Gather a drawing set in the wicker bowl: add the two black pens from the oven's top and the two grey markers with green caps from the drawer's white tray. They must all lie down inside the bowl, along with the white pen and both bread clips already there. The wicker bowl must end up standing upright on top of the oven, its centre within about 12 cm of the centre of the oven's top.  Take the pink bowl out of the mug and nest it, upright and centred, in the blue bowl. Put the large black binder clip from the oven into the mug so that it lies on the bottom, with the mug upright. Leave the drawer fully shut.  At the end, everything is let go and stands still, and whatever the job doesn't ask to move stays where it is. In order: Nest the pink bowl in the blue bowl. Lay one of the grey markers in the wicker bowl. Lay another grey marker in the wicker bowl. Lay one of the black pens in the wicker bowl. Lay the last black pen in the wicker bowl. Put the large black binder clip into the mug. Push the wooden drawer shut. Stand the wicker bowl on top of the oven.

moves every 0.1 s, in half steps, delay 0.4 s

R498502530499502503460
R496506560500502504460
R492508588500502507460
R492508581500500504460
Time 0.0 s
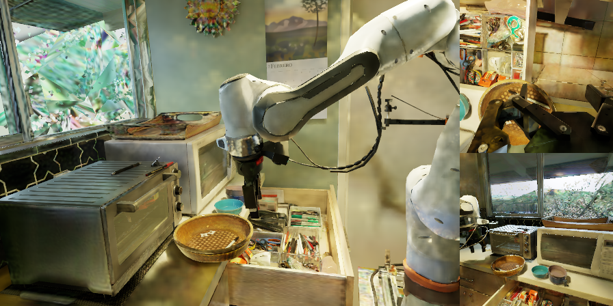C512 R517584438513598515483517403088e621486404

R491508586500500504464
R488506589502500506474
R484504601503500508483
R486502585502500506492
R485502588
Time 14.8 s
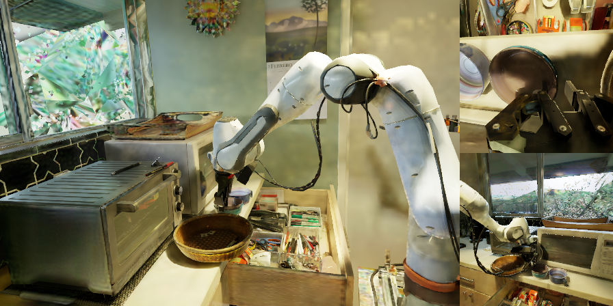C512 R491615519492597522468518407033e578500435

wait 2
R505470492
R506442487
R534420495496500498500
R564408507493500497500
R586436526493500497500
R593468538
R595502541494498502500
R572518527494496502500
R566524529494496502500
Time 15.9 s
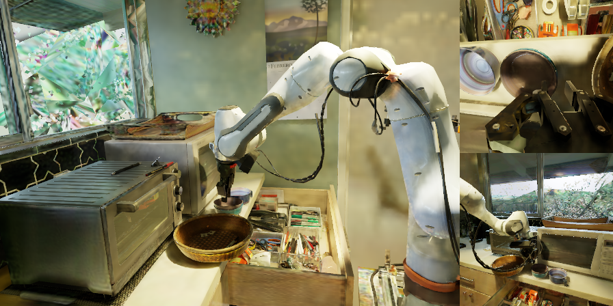C512 R497602520494598520467517407033e583497433

R562524534495496503500
R565524542495496503500
R554520536496498505500
R551524543496498505500
R552528548496498505500
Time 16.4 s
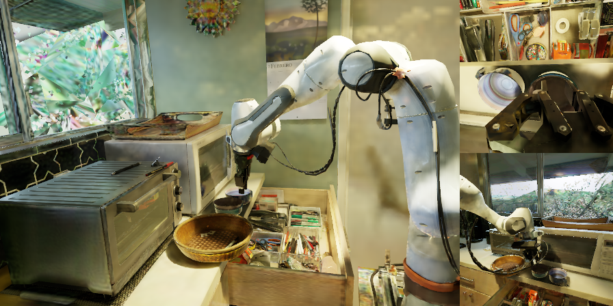C512 R513602527496598518468516407033e589494433

R557536559496498505500
R545534552
R544538557498498504500
R541540564
R544542576499496503500
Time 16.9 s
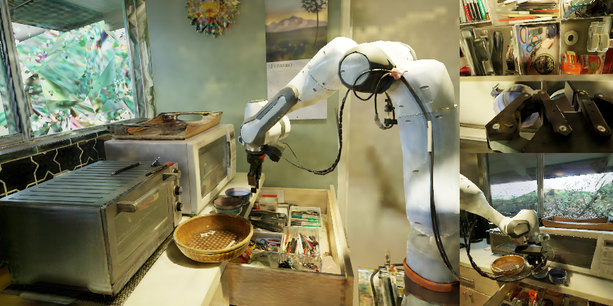C512 R525604535496599515468513406033e590495436

R533538569
R536538574499498503500
R537540576
R543544582498498504500
R536538572
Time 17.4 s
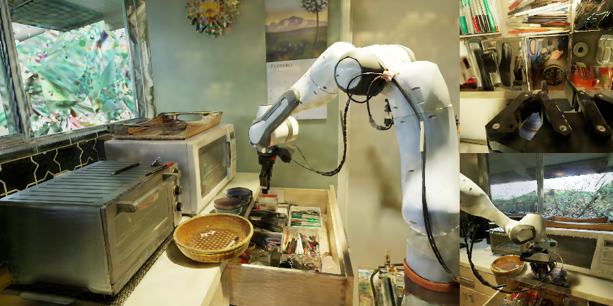C512 R536609544497599512468511406033e590497440

R538540573
R540542574497498502500
R546544580
R537538569
R540540569496498500500
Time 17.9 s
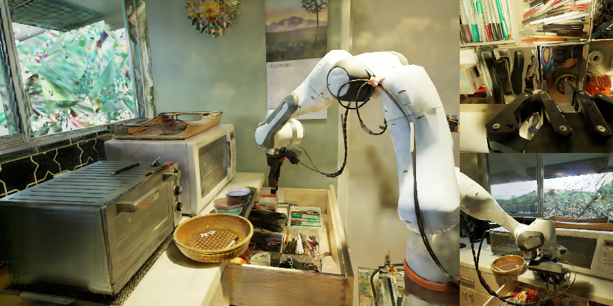C512 R545614554497599511468510406033e589501447

R541542571
R545544578
R537540569495498503500
R541544571
R542546573
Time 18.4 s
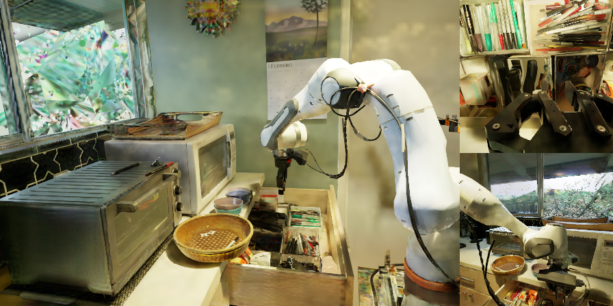C512 R555619564498600509469508405033e588506455

R546548580496498505500
R536544567
R537548569496498505500
R536552572
R540556577496498505500
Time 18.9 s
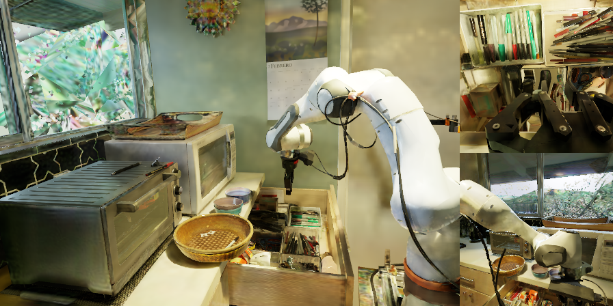C512 R565624575500600507469507405033e589512463

R532552568496500505500
R534558568496500505500
R534564568496498505500
R539572572497498507500
R531564563497498507500
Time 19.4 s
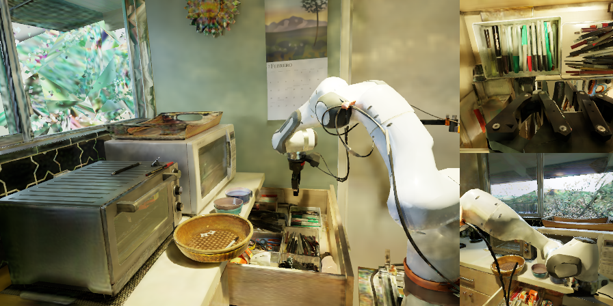C512 R575630585501600505469505405033e591521471

R529574560497498507500
R525582558495498508500
R525590558495500508500
R521582551498500508500
R514580544498500508500
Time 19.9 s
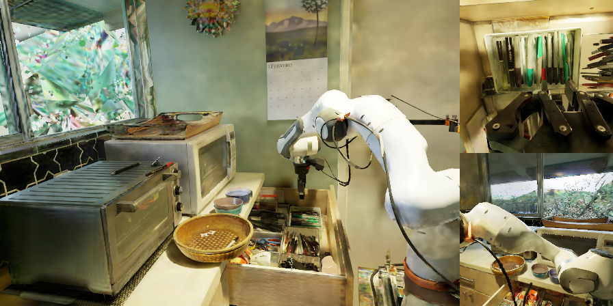C512 R584638593503600502469503405033e593533479

R505574534501498509500
R499566529501498509500
R496560524501500509500
R497552521501500509500
R499546520501500509500
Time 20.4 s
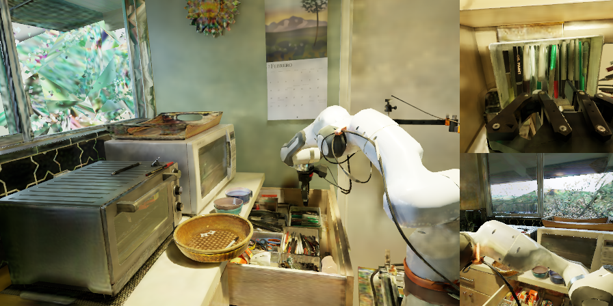C512 R588650598504600500469501405033e596546485

R499540517502502511500
R501538516502502511500
R500538514500502512500
R500538514502502511500
R500534514501502509500
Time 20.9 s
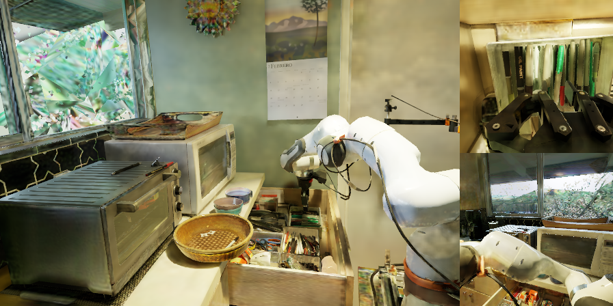C512 R589657600504600500470501405033e597553487

R499530513501500509500
R497524514501502509500
R498520511501502509500
R499518510501502509500
R499518510501502509500
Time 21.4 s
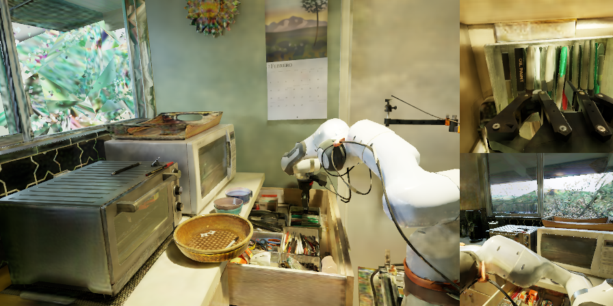C512 R589660600504600499470501405033e598556487

R500518507501502509500
R500514507500500507500
R499508506
R497502502
R496498500
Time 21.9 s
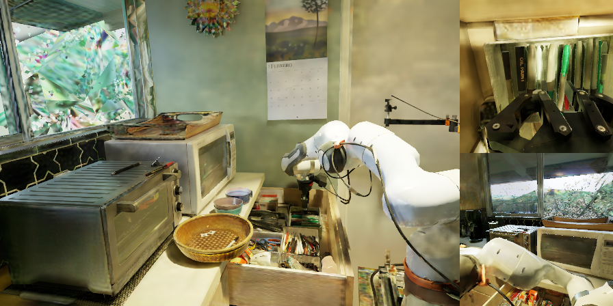C512 R589661601502600499469500405033e598558488

R496496498
R498496497
R500498496
R500500496
R500500496
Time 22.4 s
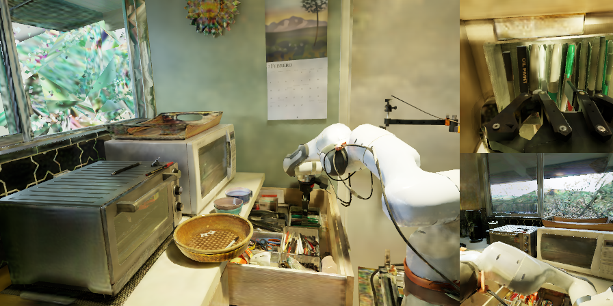C512 R589663602499600500469500405033e600560489

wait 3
R503500498
R505500497
R505500497
R505500497
R503498498
R504496500
R503496501
R503496501
R500496500
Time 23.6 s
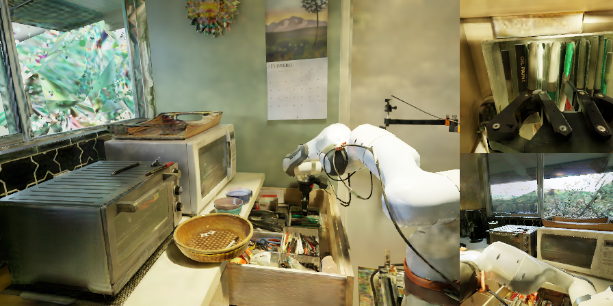C512 R588663602499600499470499405033e600560489

hold
hold
hold
hold
hold
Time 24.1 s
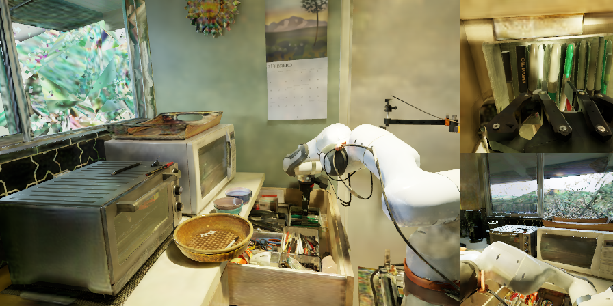C512 R589663602500600499470499405033e600560488

hold
hold
R496504505502502499500
R493506507502504499500
R489510509502506499500
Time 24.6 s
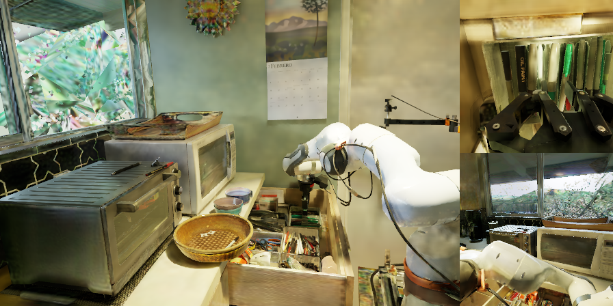C512 R588662602500600499470499405033e599559488

R488512510502508499500
R490512511502508499500
R493512512502506499500
R496512512
R497512514
R499512513
R499512513
R496508512
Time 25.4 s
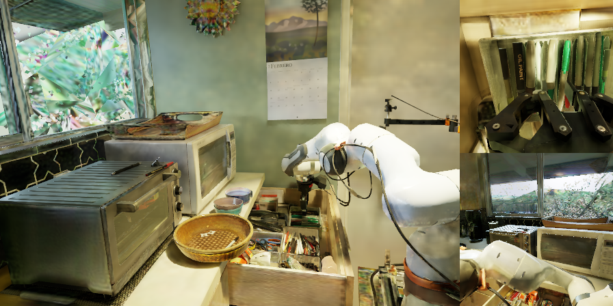C512 R587662601500600499469499405033e599560488

R495500515
R495488515
R496484512
R498486508
R502492503
R503498501
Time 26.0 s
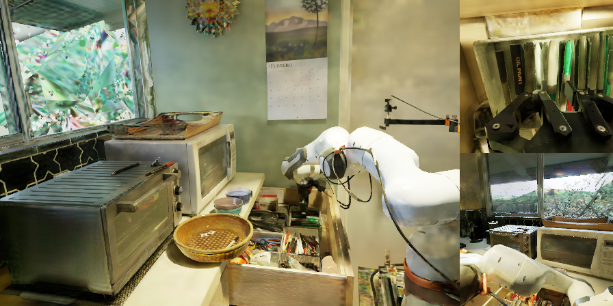C512 R587666602500600499467499406033e599563489

R503502498
R502502496
hold
hold
hold
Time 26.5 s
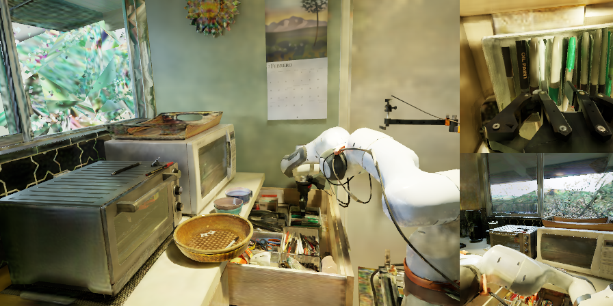C512 R587664603500600500466500406033e599564489

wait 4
R497502499
R497504499
R498506501
R498510501
R499512503
R499514503
R500512504
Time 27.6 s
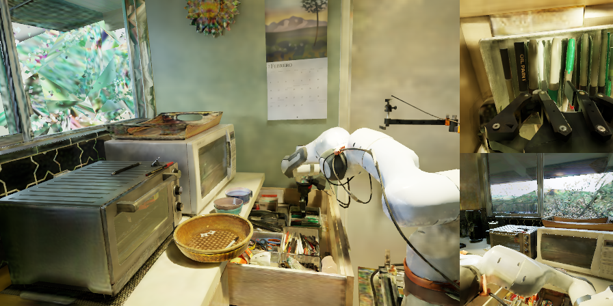C512 R587665603500600499466499406033e599564489

R500508507
R500506507
R498504508
R499504510
R501504509
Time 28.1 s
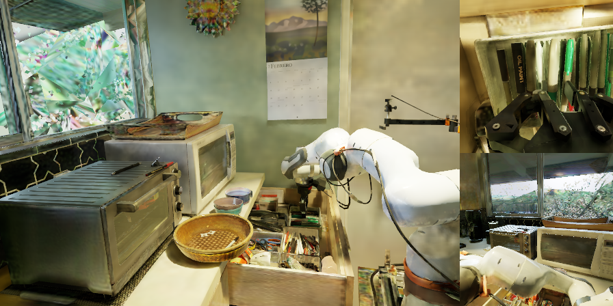C512 R587666602500600499466499406033e599564489

R500502507
R500502507
R499500506
R500500504
hold
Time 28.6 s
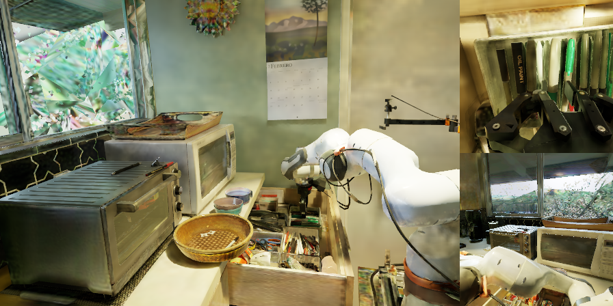C512 R587666602500600499466499406033e599565489

hold
hold
hold
hold
hold
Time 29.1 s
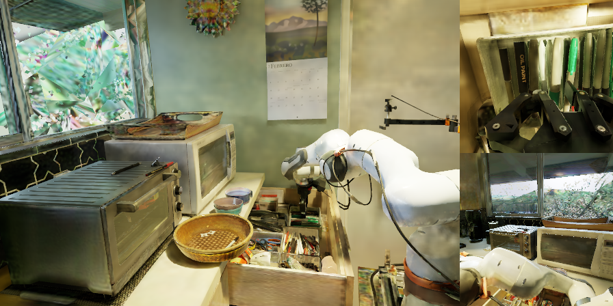C512 R587667603500600500467500406033e600566489

R501498497498500501467
R501498497498500501467
R501498497498500501470
R501498497500500500480
R500500496500500500489
R500500496498500501489
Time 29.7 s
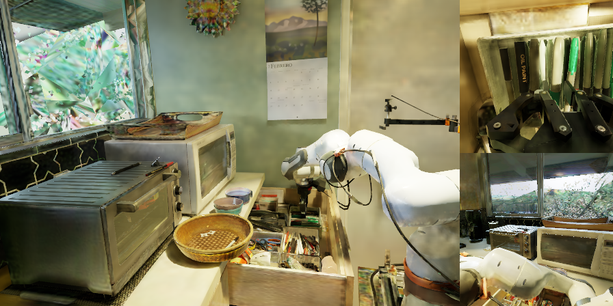C512 R587667603500600500467500406020e600566489

R500500496498500501490
R500500496
R500500496
R500500496
R500500496
R500500496
R500500496
R500500496
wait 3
R499500498500500500514
R499500498500500500513
R499500498500500500513
hold
